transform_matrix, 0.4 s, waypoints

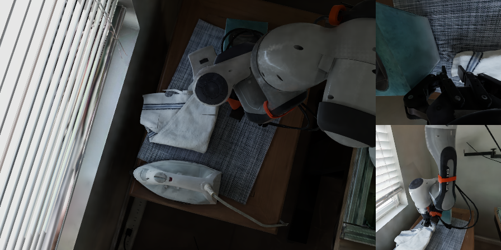R 484 -106 49, 1 -31 -95, 18 94 -30, 31. Camera 477 226 1343, 4 -14 -99, -97 -23 0
matrix: -0.983 0.185 0.008 0.484 0.173 0.936 -0.307 -0.106 -0.064 -0.301 -0.952 0.049; gripper: 0.031

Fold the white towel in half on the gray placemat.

matrix: -0.982 0.188 0.006 0.483 0.177 0.935 -0.308 -0.105 -0.064 -0.301 -0.951 0.049; gripper: 0.000
